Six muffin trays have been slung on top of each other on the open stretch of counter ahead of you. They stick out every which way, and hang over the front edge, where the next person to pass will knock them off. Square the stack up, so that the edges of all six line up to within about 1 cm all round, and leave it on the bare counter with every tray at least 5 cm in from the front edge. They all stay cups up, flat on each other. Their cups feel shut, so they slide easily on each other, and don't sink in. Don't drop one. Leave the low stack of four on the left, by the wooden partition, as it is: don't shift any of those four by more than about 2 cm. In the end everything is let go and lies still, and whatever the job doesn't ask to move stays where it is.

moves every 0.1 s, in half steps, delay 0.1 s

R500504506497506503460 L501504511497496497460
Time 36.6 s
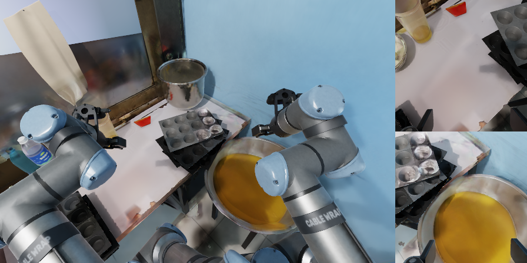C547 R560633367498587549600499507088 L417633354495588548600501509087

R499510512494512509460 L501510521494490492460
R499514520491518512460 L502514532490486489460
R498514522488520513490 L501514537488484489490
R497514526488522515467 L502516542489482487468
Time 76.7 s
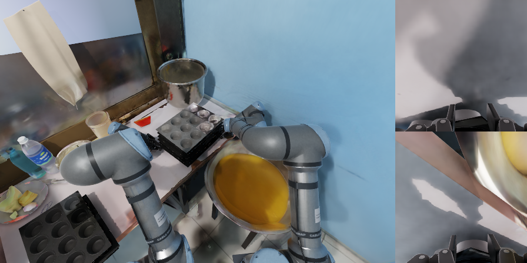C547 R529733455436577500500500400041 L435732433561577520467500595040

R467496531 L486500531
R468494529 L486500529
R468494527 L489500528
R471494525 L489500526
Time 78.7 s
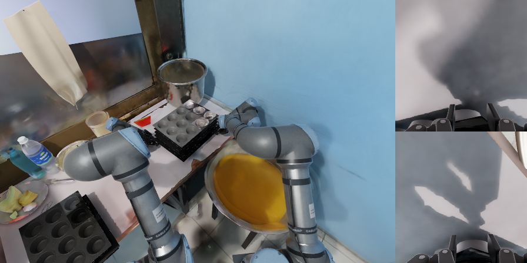C547 R523735464436577500500500400041 L429733442561577520468501595040

R487504501 L506510501
R487504501 L508510502
R487502501 L508508502
R487502501 L508508500
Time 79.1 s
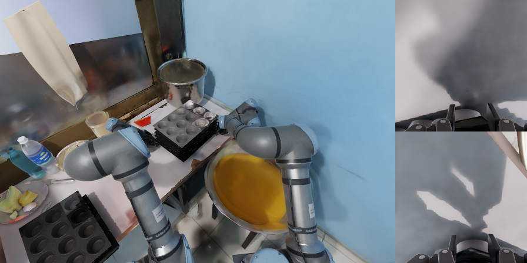C547 R523736464436577500500500400041 L429734442561577520468501595040

R488504499 L508510500
R488502499 L508508500
R488502499 L508508500
R490502499 L508508500
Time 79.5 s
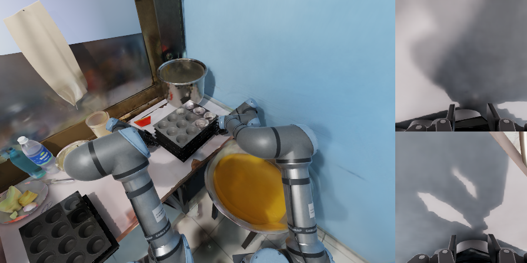C547 R523736464436577500500500400041 L429734443561577521468500595040

R490502498 L509508498
R490500498 L507506498
R490500498 L507506498
R490500498 L507506498
R490500498 L507506498
R496500499 L501506496
R500500500 L497506495
R512500501 L485504496
R524498502 L472504495
R524498502 L474504495
R533456498500500500540 L470460490500500500540
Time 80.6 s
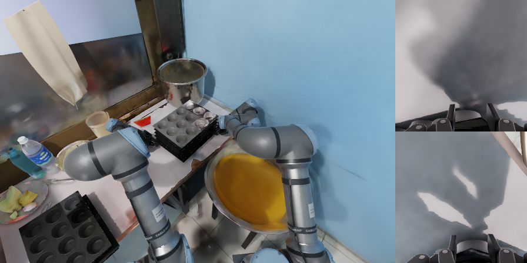C547 R523736464436576499501500400041 L428735442561576521468500595040

R535416493500500500540 L470418482500500500540
R536374487500500500540 L469378476500500500540
R539342483500500500540 L466346473500500500540
R542328482500500500533 L465334468500500500532
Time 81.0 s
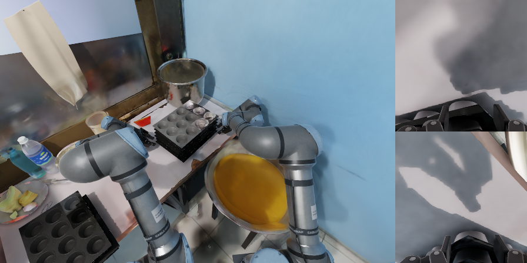C547 R527728464436576499501500400062 L425727441561576520468501595063

R533364486500500500519 L474370475500500500517
R533362486500500500507 L474366475500500500507
R533358484500500498507 L474362475500500500507
R536344482 L470348472
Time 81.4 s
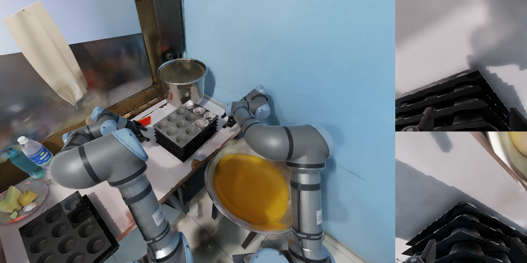C547 R531712462436576499501499400087 L422711438561576520468501595086

R540332481 L467336469
R542324480 L467328467
R533362484 L474368475
R524404488 L482408481
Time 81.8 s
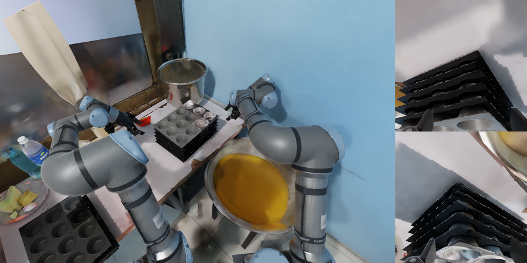C547 R536692460436577499501499400088 L418690435561576520468501595087

R514444493 L488448489
R507470496 L493474494
R504484499 L495488497
R504490499 L496496499
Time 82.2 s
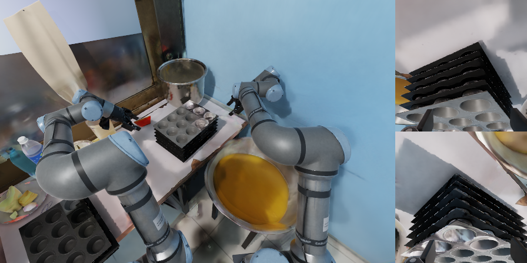C547 R538683459436577499501499400088 L416682433561576520468501595087

R502494500
hold
hold
hold
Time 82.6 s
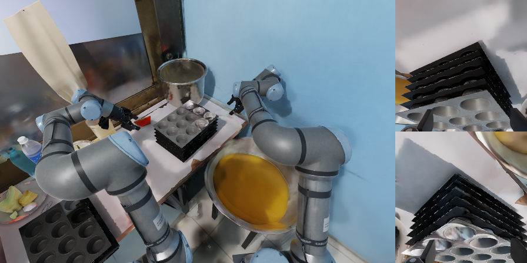C547 R538682459436577499501500400088 L416681433561576520468501595087

hold
hold
R495514503500500502460 L505512503500500500460
R491524504500500502460 L510524509500500500460
R486534507500500502460 L513534512500500500460
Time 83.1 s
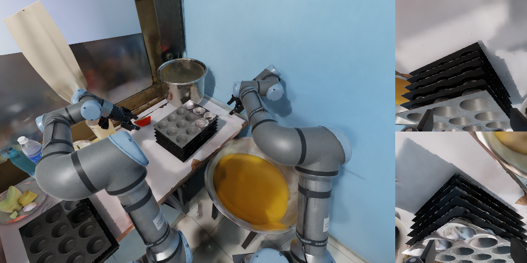C547 R538682459436577499501500400087 L416681433561576521468500595087

R482544506 L517542515
R478548507500500500467 L519544515500500500468
R478550507500500500481 L521546516500500500483
R480544507500500500493 L519540515500500500493
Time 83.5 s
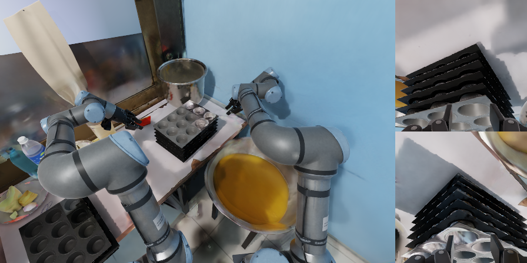C547 R536686460436577500501500400047 L417685434561577521468500595047

R480546507498498500493 L519542515498500500493
R480546507 L519542515
R480548507 L519544515
R478548507 L519546515
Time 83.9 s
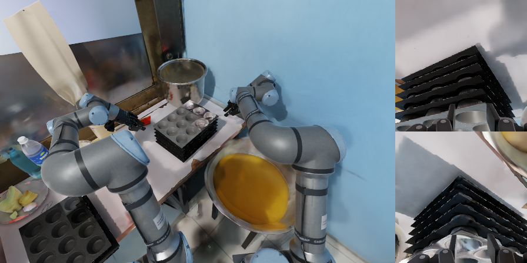C547 R534690461436577500501500400040 L419690436561577521468500595040

R478550507 L518546517
R478550507 L518546517
R480546507 L517542515
R480546507 L519542515
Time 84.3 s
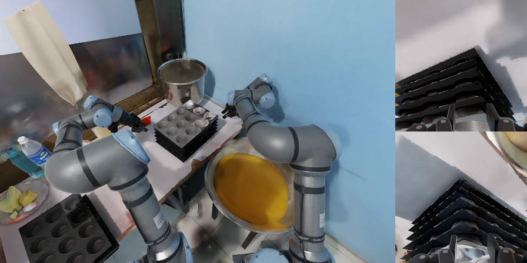C547 R532695462436577499501500400040 L421695438561577521468500595040

R480546507 L519542515
R480548507 L519544515
R478548507 L519546515
R478548507 L519546515
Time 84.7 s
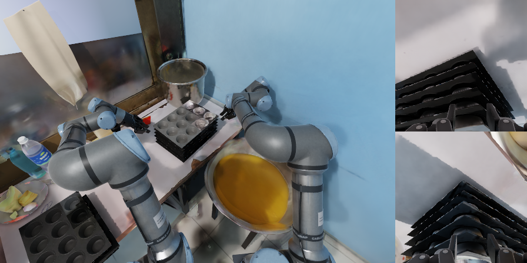C547 R530699463436577499502500400040 L423699440561577521468500595040

R478548507 L519544515
R480546505 L519542515
R484536504 L513532512
R481528501 L519524507
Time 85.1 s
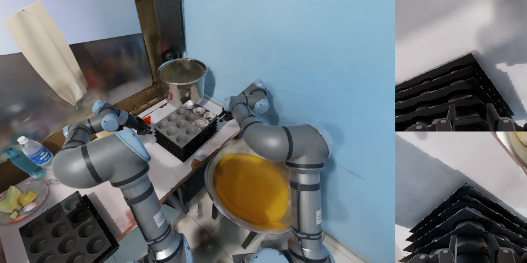C547 R527705464436577499502500400040 L425705442561577521468500595040

R478520498 L521516505
R474516497 L526512503
R474512497 L526510503
R474510495 L527508501
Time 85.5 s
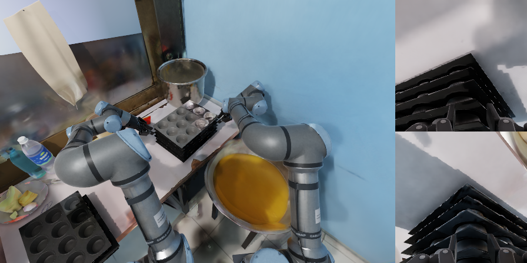C547 R525707464436577499502500400040 L427707443561577521468500595040

R476510496 L525506500
R481508495 L520504501
R485506496 L516502500
R485506496 L514500502
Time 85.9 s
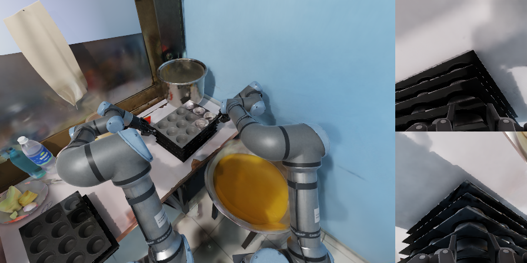C547 R523708464436577499501500400040 L429708443561577520468500595040

R486504497 L512500501
R488502497 L510498501
R496502499 L504498499
R500502498 L499498498
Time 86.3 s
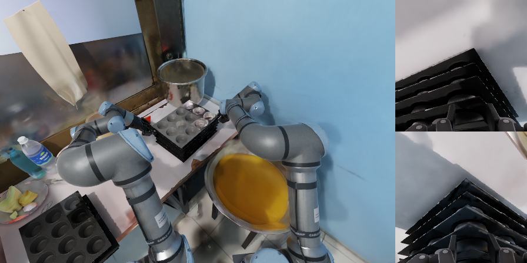C547 R522708464436577499501500400040 L430708443561577520468500595040

R502500499 L497498497
R506500500 L494498499
R508500500 L492498498
R510500501 L490498498
R512500501 L490498499
R512502501 L490498499
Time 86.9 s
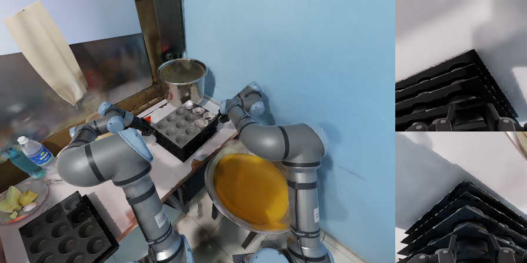C547 R522708464436577499502500400040 L430708443561577520468501595040

R512502501 L492498500
R512502501 L492500500
R512502501 L492500500
R512504501 L492502500
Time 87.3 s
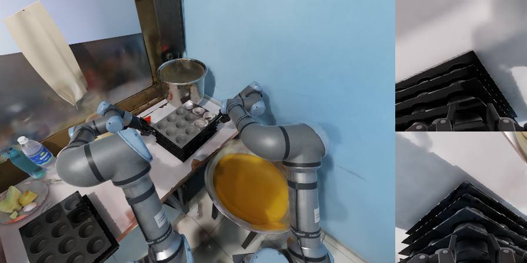C547 R523708464436577499502500400040 L429707443561577520468500595040

R510504501 L492502498
R510504501 L492502498
R510504501 L492502498
R510504501 L492502498
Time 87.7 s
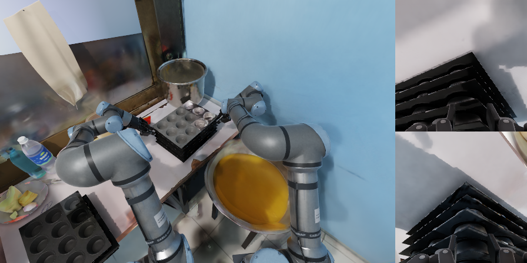C547 R524708464436577499502500400040 L428707443561577520468500595040

R510504501 L492502500
R508504500 L494502499
R506504500 L496502499
R504504501
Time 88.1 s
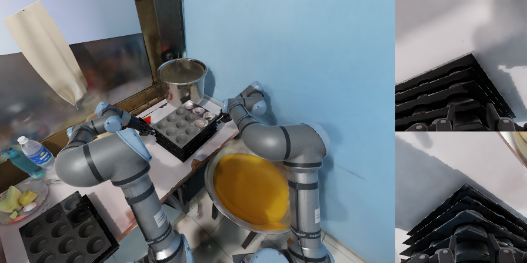C547 R525708464436577499502500400040 L427707443561577520468500595040

R504504501
R504504501
R502504500
hold
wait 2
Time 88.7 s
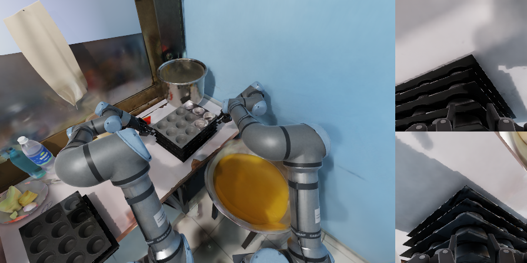C547 R526708464436577499502500400040 L427707443561577520468501595040

R498500500 L502500500
R496498499 L504500501
R513464491500500500540 L490464489502500500540
R529428483500500500540 L477430476502500500540
R546394475500500500540 L464394464502500500540
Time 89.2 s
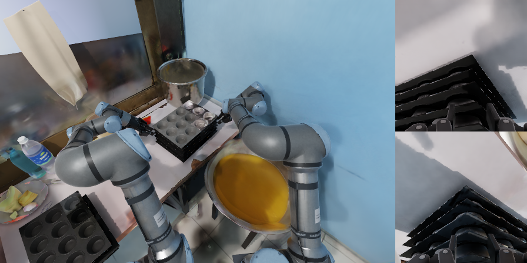C547 R526708464436577498502499400040 L426707442561577520468501595040

R557368471502500500540 L454368455502500500540
R564356469502500500534 L451356450500500500532
R566350468502500500519 L448352447500500500517
R552384474502500500507 L461384459500500500507
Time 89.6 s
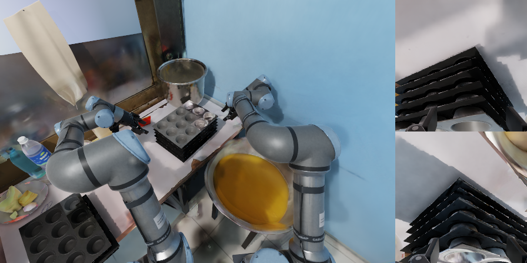C547 R531696461436577498502499400081 L422696438561576520468500595080

R536418482500500500507 L472418472500500500507
R519450489 L486452484
R510472494 L492474492
R505484497 L497486495
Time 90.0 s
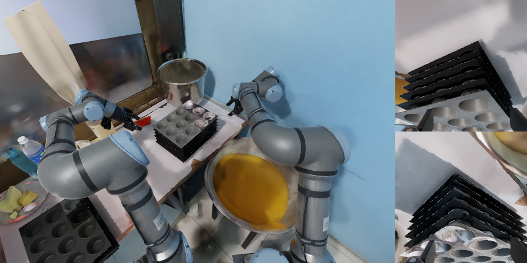C547 R537683458436577498502499400088 L418683434561576520468501595087

R502490499 L499490498
R500494498 L500494500
L500496500
hold
